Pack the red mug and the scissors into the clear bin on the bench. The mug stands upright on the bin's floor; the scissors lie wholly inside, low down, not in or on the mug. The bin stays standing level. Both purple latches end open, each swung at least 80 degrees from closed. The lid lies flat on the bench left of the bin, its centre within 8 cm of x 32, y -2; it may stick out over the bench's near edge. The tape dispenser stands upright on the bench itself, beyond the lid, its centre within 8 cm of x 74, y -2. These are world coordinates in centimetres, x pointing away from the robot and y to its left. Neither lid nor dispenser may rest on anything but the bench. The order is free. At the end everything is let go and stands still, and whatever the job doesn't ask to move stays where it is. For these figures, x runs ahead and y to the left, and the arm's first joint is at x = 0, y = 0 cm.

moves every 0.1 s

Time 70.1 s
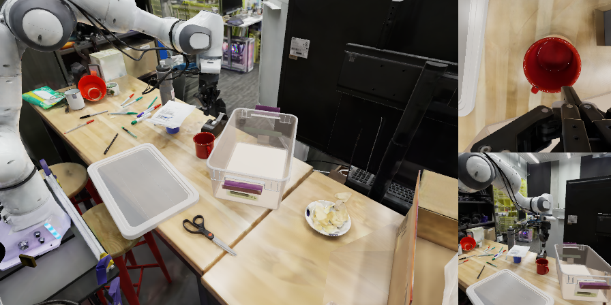C538 R474632475490599487560516578000e388537413

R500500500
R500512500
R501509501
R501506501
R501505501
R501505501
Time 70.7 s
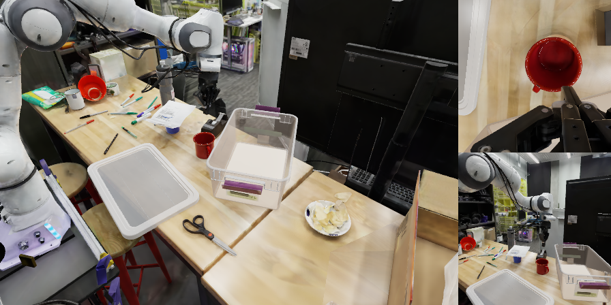C538 R473632475490599486560517578000e388536413

R504518504501500499514
R506530507501500499513
R508540509501500499523
R509546510501500499515
R509546511501500499526
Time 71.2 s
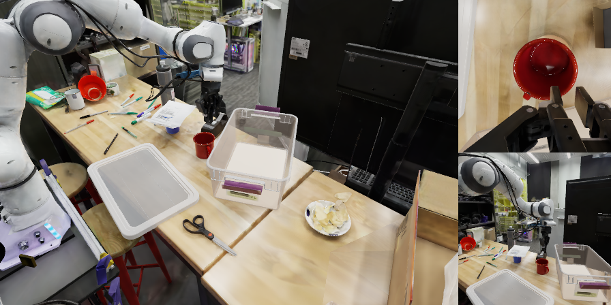C538 R476643477490599486559517579025e391540415

R509545511501501499519
R506531509501501499510
R504527507
R503524506
R502523505
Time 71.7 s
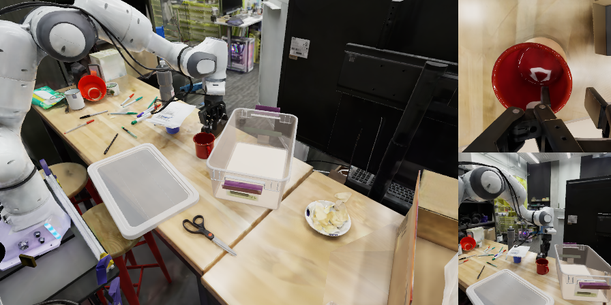C538 R477655478490599486559517579040e395544419

R501518504
R499517503
R498515502
R498514501
R498513501
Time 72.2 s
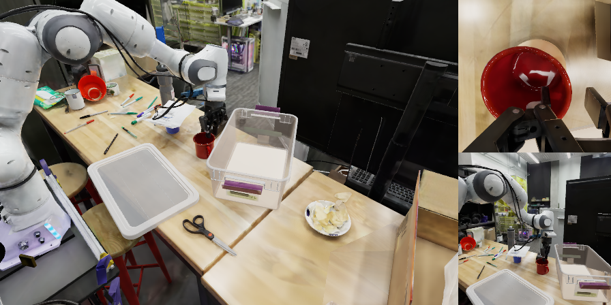C538 R477661478490599486559517579040e397546420

R498512501
R498512501
R498512501
R498511501
R498508501
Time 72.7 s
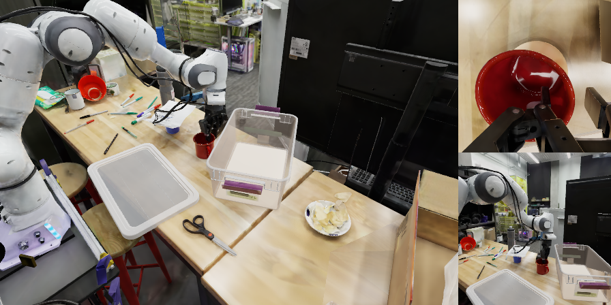C538 R477664478490599486559517579040e397547420

R498505501
R498503502
R498502502
R498502502
R498502502
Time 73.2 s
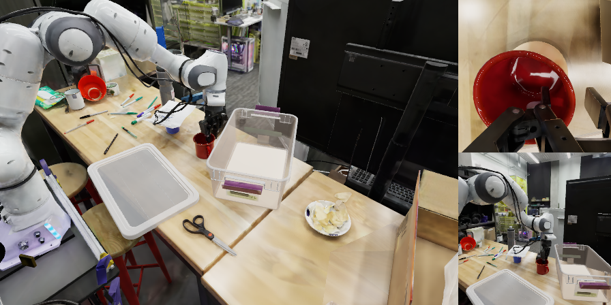C538 R477665478491599486559517579040e398548420

R498501502
R498500501
R498499501
R498498500
R499498500
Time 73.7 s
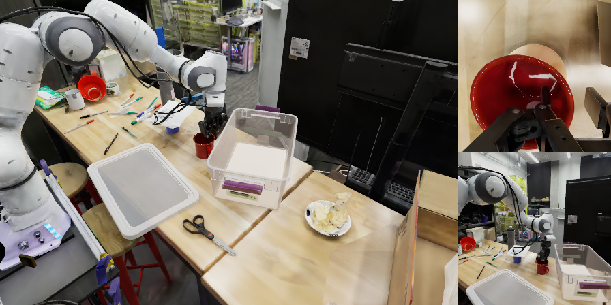C538 R477666478491599487560516578040e397548421

R499498499
R499498499
R499498499
hold
hold
hold
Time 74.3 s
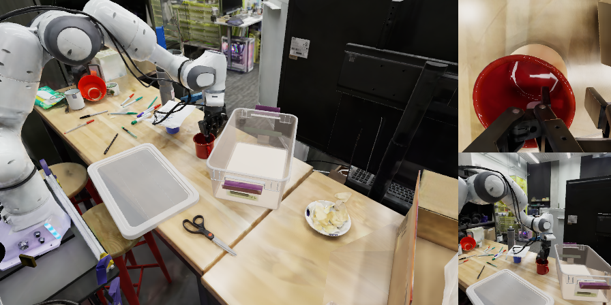C538 R477665478491599487560516578040e397547420

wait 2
R500499500500500500495
R500497499500500500495
R500497499500500500462
R500497499500500500466
R500498499500500500469
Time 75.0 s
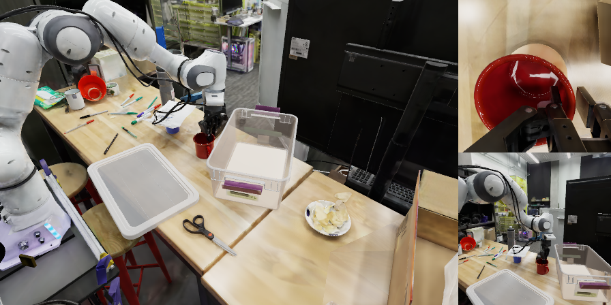C538 R477664478491599487560515578018e397547420

R499499499500500501478
R499500499500500501487
R499500499500500501493
R499500499500499501493
R499500499500499501493
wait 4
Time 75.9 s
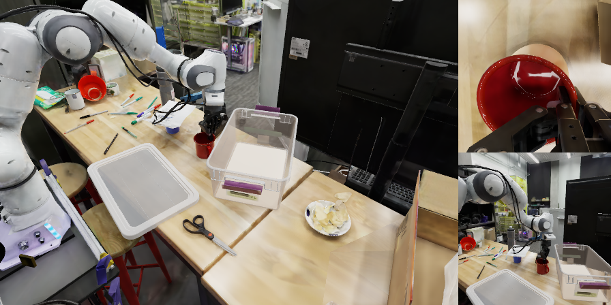C538 R477664478491599488560515578008e397546420

R500485499
R500470499
R501453500
R503439501
R504433502
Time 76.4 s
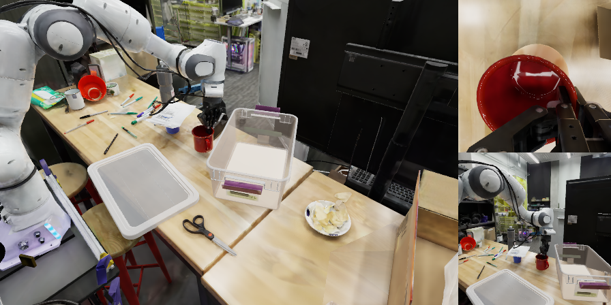C538 R475653477490599487560517579008e394543418

R504432502
R504434502
R505436502
R505455503
R506474503
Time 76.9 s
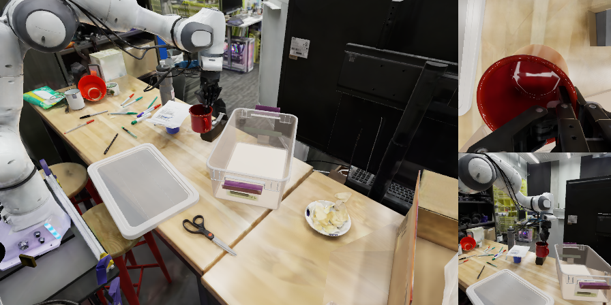C538 R475632477490599488560516579008e389537414

R506490503
R507499503
R507500503
R507500503
R506499503
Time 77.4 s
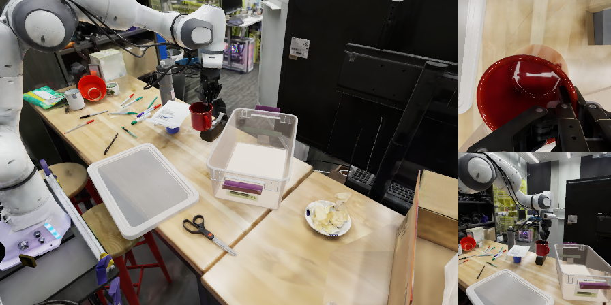C538 R475629477490599488560516579008e389537413

R505499502
R503499501
hold
hold
hold
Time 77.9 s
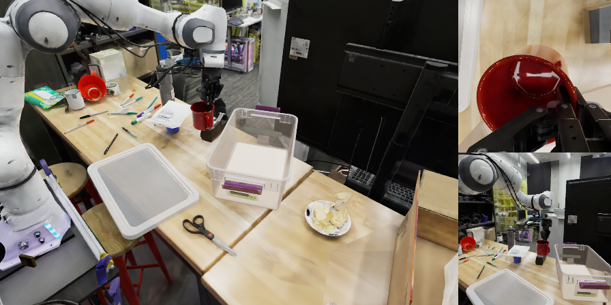C538 R477629478490599488560516579008e390538414

hold
R507488487
R513475476
R519469467
R521466462
R520471459500496499493
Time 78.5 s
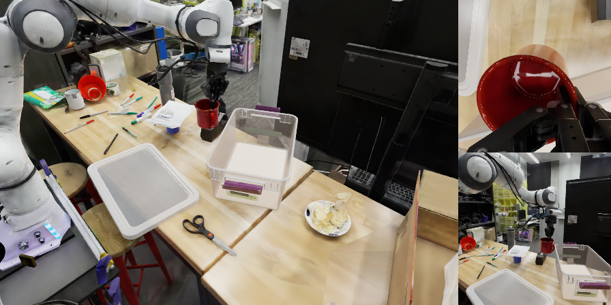C538 R483622470490599487560516578008e391537412

R519477459500492499493
R519485459500488499493
R520490458500487500493
R520494457500487500493
R521497456500487499493
